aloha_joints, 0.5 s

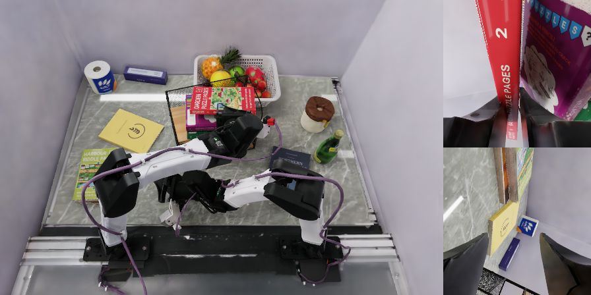R joints 68 112 54 33 -12 -100, 191 182 118, 14 91 -39, -2 39 92, 64. L joints -61 107 88 -10 -55 64, 362 -23 284, 96 -4 -28, -28 -3 -96, 15. Camera -187 9 973, 51 -3 -86, -2 -100 3
[-1.073, 1.873, 1.540, -0.175, -0.966, 1.119, 0.17, 1.195, 1.948, 0.937, 0.579, -0.210, -1.742, 0.71]

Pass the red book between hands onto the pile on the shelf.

[-1.073, 1.887, 1.528, -0.211, -1.042, 1.107, 0.00, 1.192, 1.946, 0.938, 0.583, -0.217, -1.742, 0.72]
